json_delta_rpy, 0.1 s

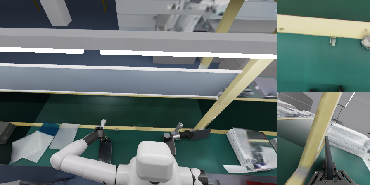R 391 -417 85, 19 -98 0, -91 -18 38, 12. L 304 398 16, 4 1 -100, 11 -99 -1, 60. Camera -80 79 1245, 63 2 -78, 4 -100 0

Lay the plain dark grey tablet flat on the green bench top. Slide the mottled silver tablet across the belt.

{"right": {"position": {"x": -4.9, "y": -0.6, "z": 2.7}, "rotation": {"roll": 0.0, "pitch": 0.7, "yaw": 0.7}, "grip": 0.00}, "left": {"position": {"x": -11.9, "y": -0.1, "z": 0.5}, "rotation": {"roll": 0.1, "pitch": 0.1, "yaw": -0.2}}}
